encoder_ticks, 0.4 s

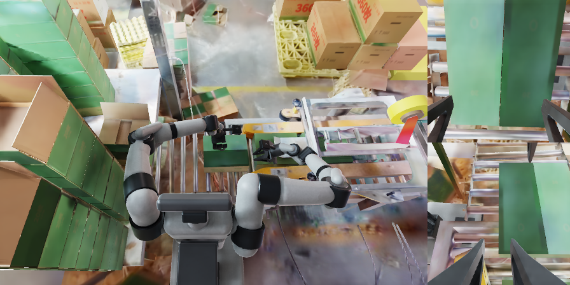R joints -40 80 -65 -93 35 -32 -61, 344 -238 172, -4 81 -59, 100 6 2, 26. L joints -68 10 -77 -85 32 56 -35, 433 -79 160, 3 -22 -97, -100 -6 -2, 89. Camera -151 -49 1250, 47 1 -88, 1 -100 0
1596,2961,1313,986,2452,1682,1353,26,1278,2167,1170,1081,2415,2686,1646,89

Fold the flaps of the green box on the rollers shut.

1596,2961,1313,986,2452,1682,1353,26,1280,2171,1173,1073,2420,2688,1645,90
